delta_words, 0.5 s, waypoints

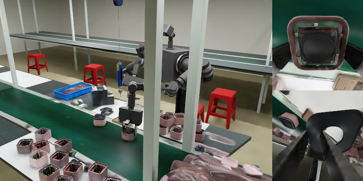R -50 682 1731, -22 82 -54, 96 28 3, 24. L -46 813 1413, -8 99 -15, -89 0 46, 83. Camera 853, 0 34 94, 100 0 0

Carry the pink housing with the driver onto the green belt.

R left 6 up 2 near 10 tipnear 2 tipleft 2 close 18 L right 1 ccw 1 close 13
